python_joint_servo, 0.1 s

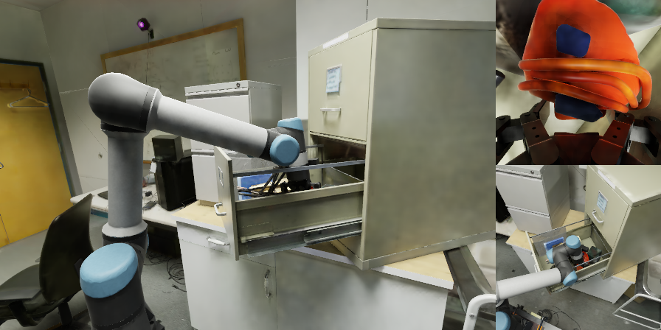R joints -222 -80 102 -117 -95 -37, 495 -289 219, 2 -14 -99, -10 -99 13, 67. Camera -228 -553 563, 81 53 -23, 54 -84 -6
arm.servo_j([-3.871, -1.403, 1.774, -2.049, -1.653, -0.637])
arm.gripper.move(0.067)

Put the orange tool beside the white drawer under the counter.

arm.gripper.move(0.026)
